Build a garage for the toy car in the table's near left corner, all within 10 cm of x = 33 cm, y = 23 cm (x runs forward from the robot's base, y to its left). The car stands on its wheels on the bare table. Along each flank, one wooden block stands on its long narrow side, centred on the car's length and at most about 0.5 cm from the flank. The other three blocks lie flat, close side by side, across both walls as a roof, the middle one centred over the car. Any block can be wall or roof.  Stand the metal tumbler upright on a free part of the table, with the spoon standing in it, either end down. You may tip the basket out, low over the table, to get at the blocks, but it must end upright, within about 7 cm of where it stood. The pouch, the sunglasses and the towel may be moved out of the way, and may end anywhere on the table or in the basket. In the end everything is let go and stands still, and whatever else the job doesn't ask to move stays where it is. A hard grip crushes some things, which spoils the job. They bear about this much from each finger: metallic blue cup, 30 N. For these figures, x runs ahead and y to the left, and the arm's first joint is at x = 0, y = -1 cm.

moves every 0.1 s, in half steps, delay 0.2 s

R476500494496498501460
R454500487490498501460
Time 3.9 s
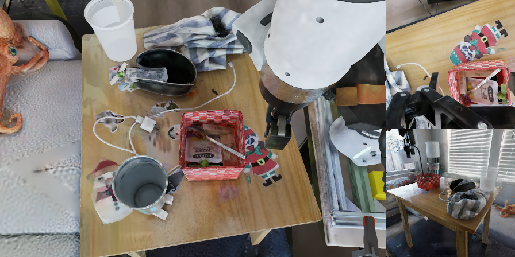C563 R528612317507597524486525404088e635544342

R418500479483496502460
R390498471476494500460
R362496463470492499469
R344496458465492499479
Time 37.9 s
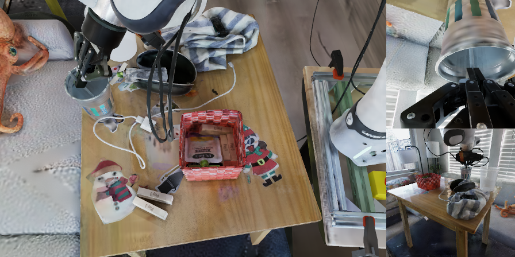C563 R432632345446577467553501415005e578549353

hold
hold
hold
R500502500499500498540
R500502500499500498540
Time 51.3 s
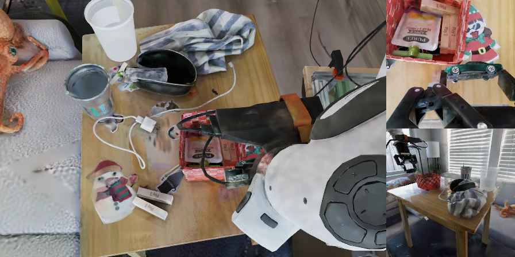C563 R524635297495590544599498516069e621543335

R522530465536508511490
R523540462536508511490
R520546462535508512490
R518552460535508512490
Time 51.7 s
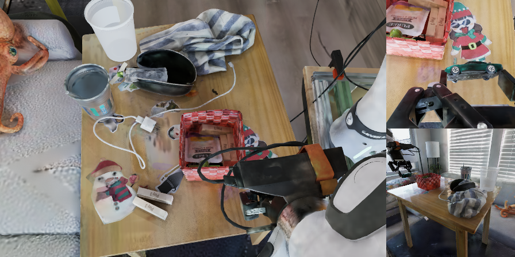C563 R530641293493581558599497516069e611543334

R507538465523508512490
R496538471514508509490
R486534481508508509490
R484528488508506512490
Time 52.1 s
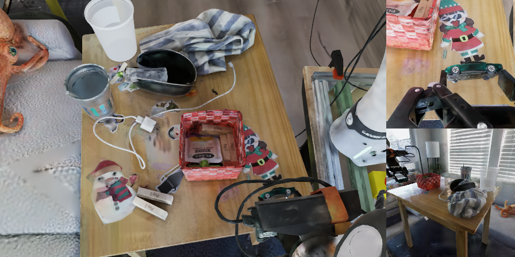C563 R536650289492572569599496516069e594545333

R486522491508506512490
R488516492509506513490
R486510493507506515490
R483506493507504515490
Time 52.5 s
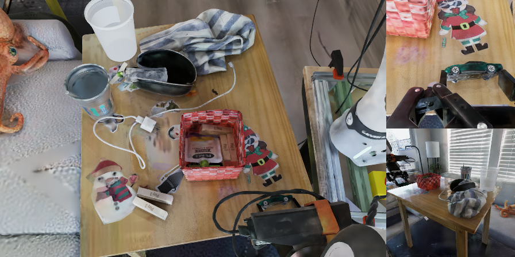C563 R536657288493570571599495515069e585548332

R482504494506504513490
R482504494506504513490
R482506494506504513490
R482508494505504515490
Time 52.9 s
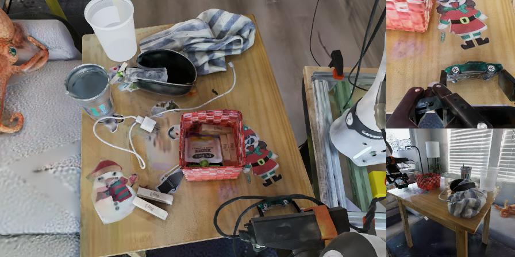C563 R536659288493569572599495515069e581550331

R483506496503504513490
R483506496502504511490
R483506496502504511490
R482506494502504511490
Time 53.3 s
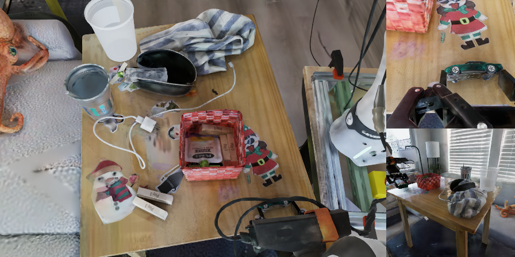C563 R536660287492568573599495515069e580550331

R483506496502504511490
R483506496502504511490
R483506496502504511490
R483506496502504511490
R483506496502504511521
R483506496502504511521
R483506496502504511521
R482504494502504511514
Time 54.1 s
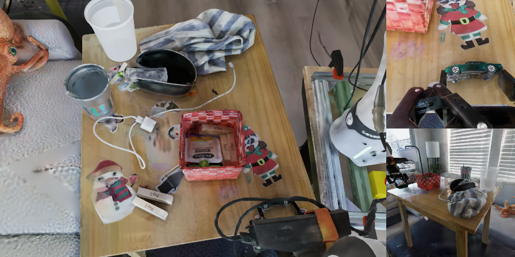C563 R537660288493568573599495515075e580550331

R483500493501504510500
R489494494501504507500
R495490497500502506500
R497490500
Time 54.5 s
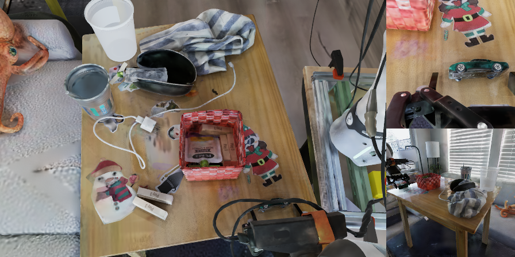C563 R535662287491568573599499513088e578551330

R500490503
R501492504
R502492506
R501494504
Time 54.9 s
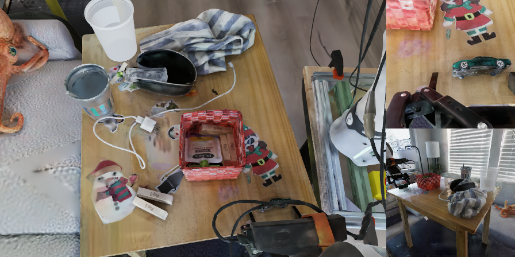C563 R534661286491568573599500512088e577552330

R507482499
R513472494
R515452481
R518434469
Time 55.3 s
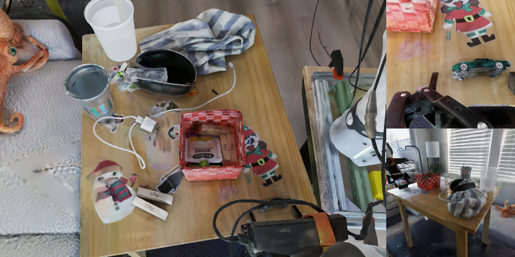C563 R534660286491567573599501512088e578551330

R515446481474498491500
R510462496448496486500
R501476520427494484500
R491478545420492490500
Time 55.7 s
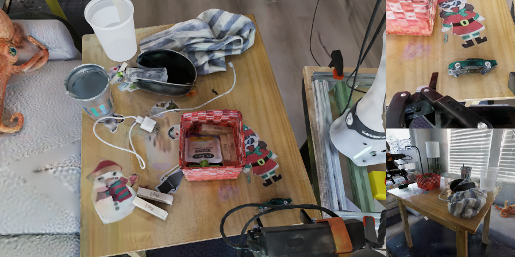C563 R536653282491571570599500512088e585549330

R485478558416492498500
R477468562414492508500
R480464557413492509500
R491474548413492507500
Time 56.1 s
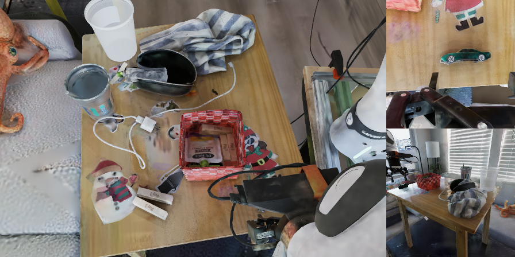C563 R537652284505595530599491513088e615543336

R496486541413492501500
R496496535412492497500
R496518520436494500500
R497538505462496502500
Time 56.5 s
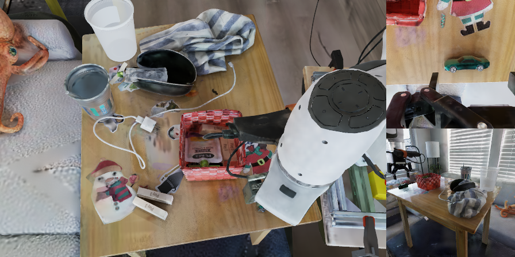C563 R536647290506599487598496518088e635544344

R499546493483496504500
R500544484491496505500
R495532488494498505500
R492522494495498504500
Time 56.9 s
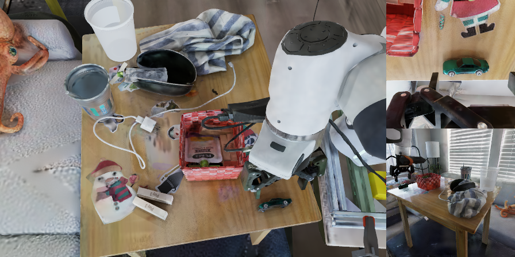C563 R536650291507596473598498519088e636544348

R489516496
R487512498
R487512498
R487512498
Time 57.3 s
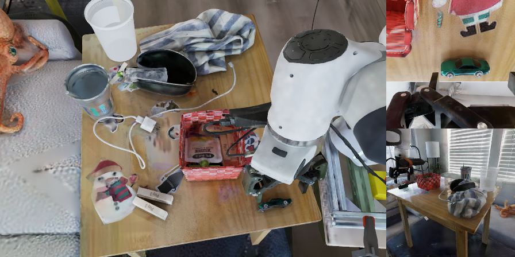C563 R537652290507596473598498519088e635544349

R490512501
R493510501
R497506503
R497500503
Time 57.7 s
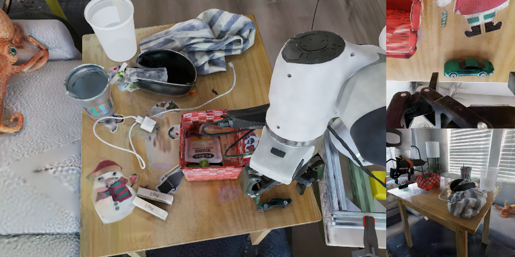C563 R536653290506596471598500520088e635544348

R498498504
R500496503
hold
hold
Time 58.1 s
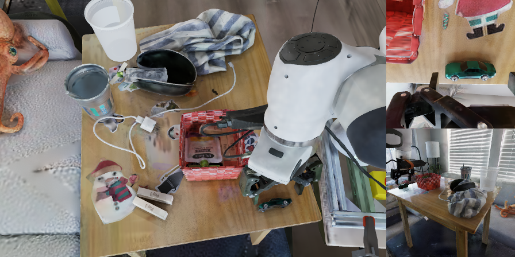C563 R535654290506596471598500520088e634544348

hold
hold
hold
hold
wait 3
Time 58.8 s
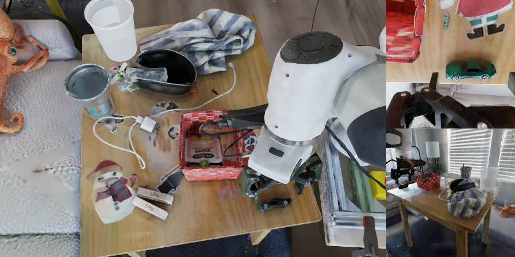C563 R535654290505596471598501520088e634544348

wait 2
R503508500502504499500
R503516497502506499500
R502522496500506500500
R500526494500506500500
R498528494
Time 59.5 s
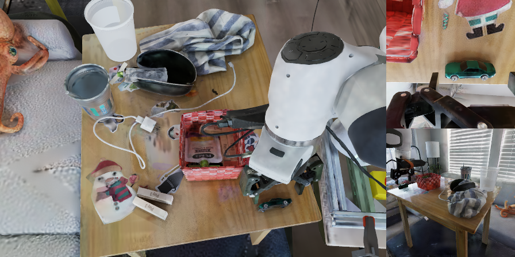C563 R536654290506596471598500520088e635544348

R493528492
R493526492
R494526490
R492526488
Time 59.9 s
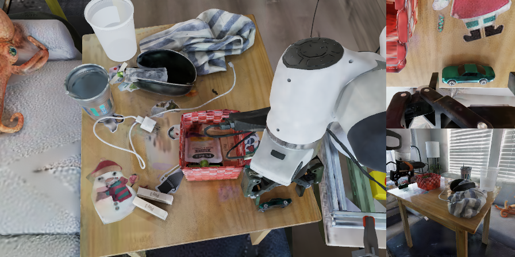C563 R537657290505595471598500519088e634544347

R494524490
R494518490
R495514491
R495510491
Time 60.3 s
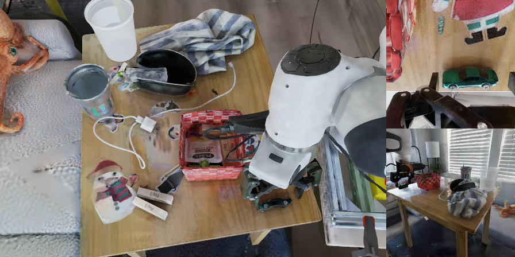C563 R537659289505596471598500518088e633543347

R495510491
R493510492
R496508493
R498506494
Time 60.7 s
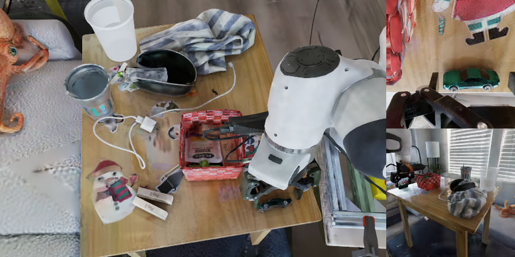C563 R536660289505596471598501518088e632543347

R497502497
hold
hold
hold
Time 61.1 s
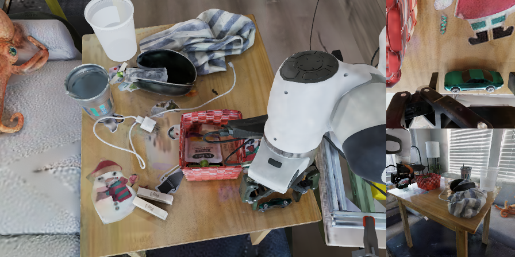C563 R536661288505596471598501518088e630543347

hold
hold
hold
hold
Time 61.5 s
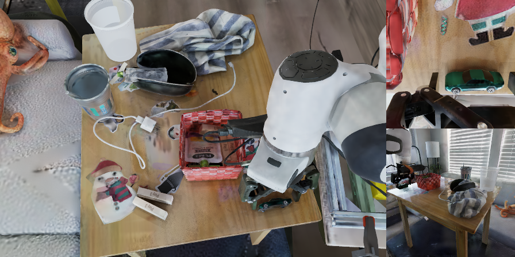C563 R536661288505596471598501518088e630543347

R500498500500500500460
R500498500500500500460
R500498500500500500460
R500498500500500500460
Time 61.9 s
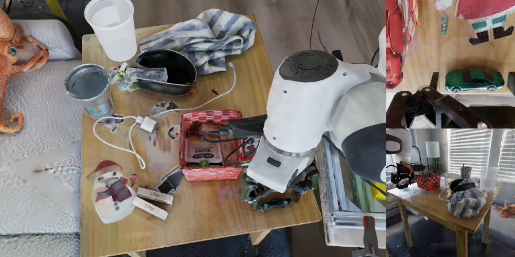C563 R536661288505595471598501517076e630543347

R503500500500500500460
R503500500502500499460
R503500500502500499460
hold
